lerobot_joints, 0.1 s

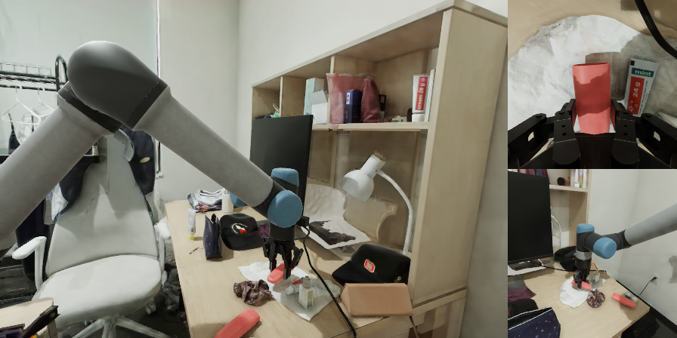R joints -189 -50 88 -127 -90 -25, 694 23 43, -1 0 -100, 28 -96 0, 38. Camera 238 -494 445, 56 82 -15, 83 -56 3
{"j1.pos": -189.3, "j2.pos": -50.3, "j3.pos": 87.6, "j4.pos": -126.7, "j5.pos": -90.1, "j6.pos": -25.2, "grip.pos": 45}

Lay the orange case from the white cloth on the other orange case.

{"j1.pos": -189.3, "j2.pos": -52.6, "j3.pos": 86.5, "j4.pos": -123.8, "j5.pos": -90.1, "j6.pos": -25.3, "grip.pos": 0}
